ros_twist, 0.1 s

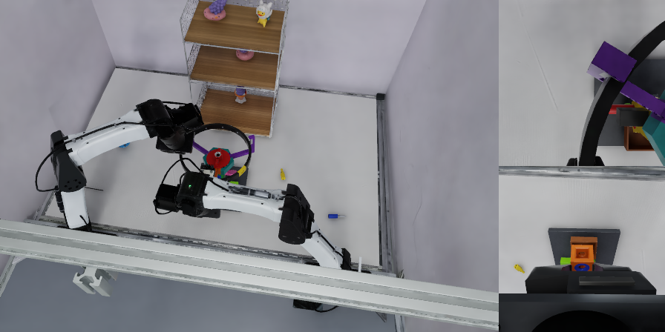R 107 7 181, 47 -2 -88, -2 100 -4, 22. L 261 118 227, 37 1 -93, 1 -100 0, 9. Camera -390 -180 1202, 53 7 -84, 15 -99 1

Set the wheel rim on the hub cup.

right_twist: {linear: {x: 0.000, y: 0.003, z: 0.000}, angular: {x: 0.00, y: 0.00, z: 0.00}}
right_gripper: {position: 0.000}
left_twist: {linear: {x: 0.006, y: -0.002, z: -0.002}, angular: {x: 0.01, y: 0.02, z: 0.00}}
left_gripper: {position: 0.000}
